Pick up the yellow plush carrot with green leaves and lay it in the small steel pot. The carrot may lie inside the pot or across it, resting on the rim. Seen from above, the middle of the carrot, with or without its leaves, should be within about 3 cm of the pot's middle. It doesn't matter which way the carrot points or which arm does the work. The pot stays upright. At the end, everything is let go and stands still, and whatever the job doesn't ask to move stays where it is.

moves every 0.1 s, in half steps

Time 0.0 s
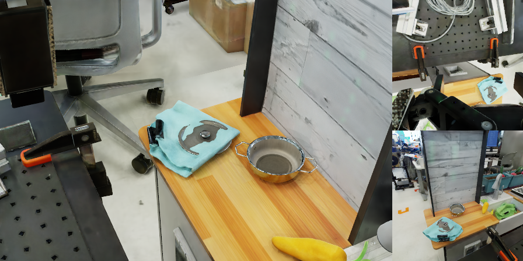C541 R466552327482595525461470587084e365452296

R516516507499504498500
R532532515497510499500
R551552525497516497500
R561564533495520498500
R557560533496518500500
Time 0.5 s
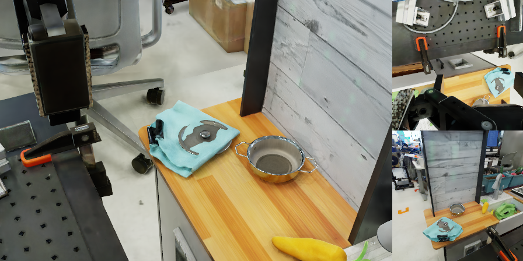C541 R473558329487596524467473590084e371449298

R557562535494518500500
R563564537496520500500
R570564539496522500500
R553548530496516502500
R557548529494516502500
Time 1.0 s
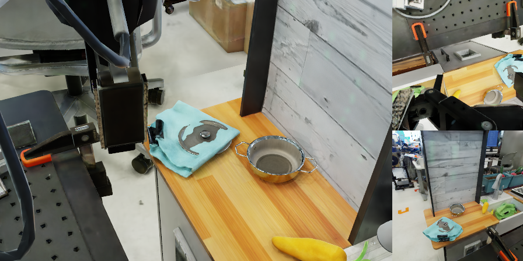C541 R482570334491597523476476594084e388444303

R564550530496518500500
R573558535495520498500
R555546529496516500500
R558552530494516500500
R563556533496518500500
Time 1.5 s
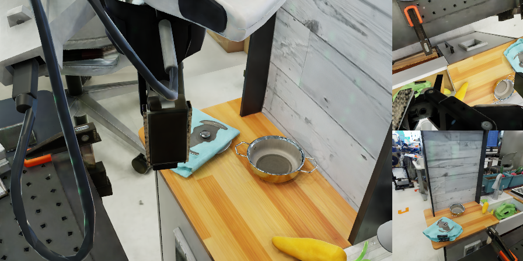C541 R492579338495598521485479597084e402443309

R573562537495520498500
R557550529496516500500
R560554530496516500500
R565558532496518500500
R573564535495522498500
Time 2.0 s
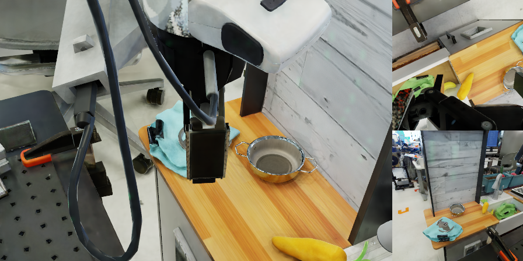C541 R500587342499598519494481598084e416444317

R558552530495516498500
R560558532495516498500
R565560532497518497500
R573566535497522497500
R557552529497518499500
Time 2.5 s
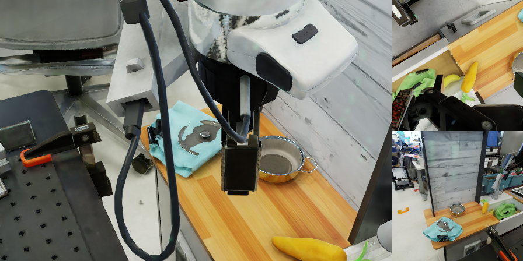C541 R510597347503599516503484599084e429449326

R560558530495518498500
R565562532495520498500
R571568536496522495500
R558556530497516497500
R558562530497516497500
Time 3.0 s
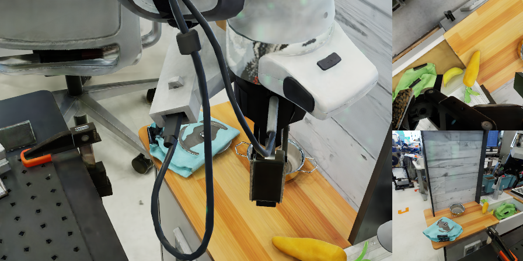C541 R520606351506599513513487598084e440457333

R562566531497518497500
R570572534496522495500
R554558528497518497500
R554566528497518497500
R557570529496520495500
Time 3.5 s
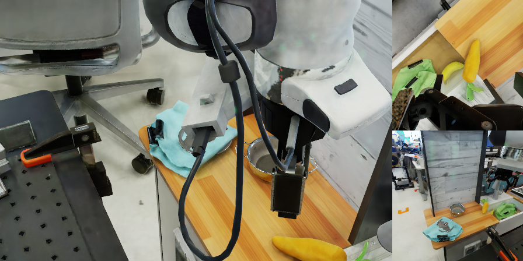C541 R530618355509599509524489597084e450467341

R564578530496522495500
R551564525496516495500
R546566522497516497500
R542564518497516497500
R541560516496516495500
